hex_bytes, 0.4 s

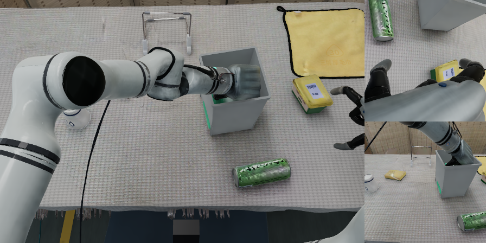R 340 659 334, -48 80 36, -3 -43 90, 105, tips 15 61 147, 12 161 151, -3 82 89, -22 83 86, -36 84 76. L 112 728 439, -26 94 22, 96 22 16, 55, tips -4 84 133, 11 132 148, 17 78 85, 32 81 77, 49 80 70. Camera 849, -1 89 45, 100 2 0

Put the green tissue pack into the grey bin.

80080080080080080000080080080080080080080080080080080080080080080080F8067FD80680D7FA4BA800800800800800800800800800800800800800800800
